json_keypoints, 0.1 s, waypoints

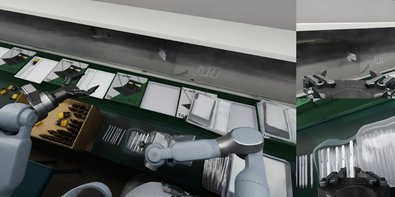R 295 160 40, 28 31 -91, -11 -93 -35, 19. L 425 439 428, 89 -38 -24, -40 -92 -1, 103. Camera 105 75 932, 50 15 -85, 28 -96 0
{"right": {"points": [261.2, 123.5, 149.2, 296.6, 178.2, 46.6, 292.4, 142.1, 33.2]}, "left": {"points": [318.2, 484.7, 457.2, 400.6, 382.2, 427.2, 449.7, 495.1, 429.0]}}

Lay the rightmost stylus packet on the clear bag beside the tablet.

{"right": {"points": [261.9, 125.4, 149.1, 297.2, 178.9, 45.8, 292.6, 142.2, 32.7]}}
